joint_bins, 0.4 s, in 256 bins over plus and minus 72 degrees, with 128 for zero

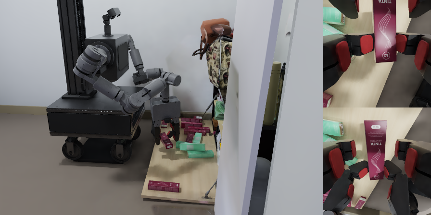R joints 144 -97 37 66 -137 97 122, 379 -103 134, 1 15 -99, -93 -36 -7, 106. L joints -112 -111 158 -81 -13 91 -3, 369 -37 110, 9 -26 -96, -96 -29 -2, 18. Camera 516 -1777 973, -10 93 -34, 99 10 0

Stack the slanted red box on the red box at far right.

125 128 126 127 126 124 127 149 129 127 126 128 130 129 130 21
